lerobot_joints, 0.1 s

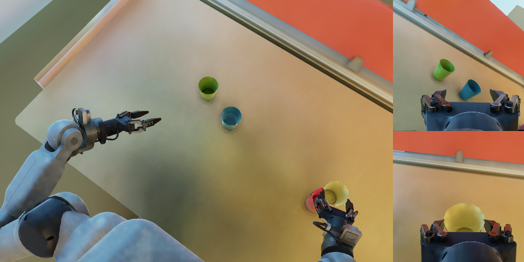R joints -75 7 21 122 86 -22 23, 506 -298 226, 74 19 -64, 25 -97 0, 75. L joints 100 -58 -63 -120 -70 41 15, 387 311 226, 82 -42 -40, -10 -78 62, 86. Camera 117 -59 1322, 27 19 -94, 58 -81 0
{"right_j1.pos": -75.0, "right_j2.pos": 7.4, "right_j3.pos": 20.6, "right_j4.pos": 122.4, "right_j5.pos": 85.8, "right_j6.pos": -21.5, "right_j7.pos": 23.0, "right_grip.pos": 84, "left_j1.pos": 100.4, "left_j2.pos": -58.4, "left_j3.pos": -62.6, "left_j4.pos": -120.1, "left_j5.pos": -69.6, "left_j6.pos": 41.0, "left_j7.pos": 15.0, "left_grip.pos": 96}

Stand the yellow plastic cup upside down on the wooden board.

{"right_j1.pos": -75.2, "right_j2.pos": 7.2, "right_j3.pos": 20.7, "right_j4.pos": 122.4, "right_j5.pos": 85.8, "right_j6.pos": -21.3, "right_j7.pos": 22.9, "right_grip.pos": 66, "left_j1.pos": 96.2, "left_j2.pos": -57.8, "left_j3.pos": -59.1, "left_j4.pos": -116.0, "left_j5.pos": -79.5, "left_j6.pos": 41.0, "left_j7.pos": 10.8, "left_grip.pos": 92}
